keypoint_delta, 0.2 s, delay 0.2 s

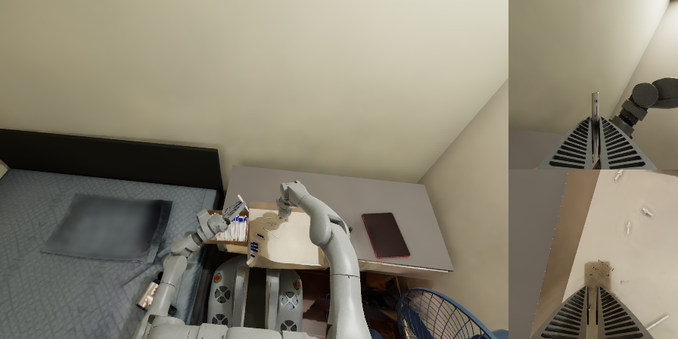R 163 1264 682, -4 99 15, 22 16 -96, 12. L -40 1053 631, 78 -20 59, 44 -49 -75, 9. Camera 1295, 1 78 62, 100 -1 0

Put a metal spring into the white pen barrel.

R498504502498500505500501496 L500500500497503505502497496
